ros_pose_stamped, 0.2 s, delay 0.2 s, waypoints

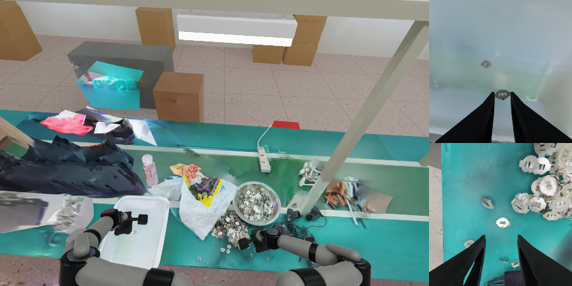R 327 -169 45, -2 -1 -100, 95 32 -2, 40. L 321 471 116, 1 -1 -100, -97 -25 -1, 20. Camera -82 54 1170, 70 3 -71, 7 -100 3
right_pose: {position: {x: 0.3265, y: -0.1685, z: 0.0447}, orientation: {x: -0.584, y: -0.812, z: 0.011, w: 0.006}}
right_gripper: {position: 0.0405}
left_pose: {position: {x: 0.3215, y: 0.4708, z: 0.1161}, orientation: {x: 0.790, y: -0.613, z: 0.005, w: 0.000}}
left_gripper: {position: 0.0202}

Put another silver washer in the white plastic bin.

right_pose: {position: {x: 0.3310, y: -0.1656, z: 0.0437}, orientation: {x: -0.576, y: -0.817, z: 0.000, w: -0.001}}
right_gripper: {position: 0.0410}
left_pose: {position: {x: 0.3228, y: 0.4747, z: 0.1157}, orientation: {x: 0.789, y: -0.614, z: 0.002, w: -0.002}}
left_gripper: {position: 0.0092}
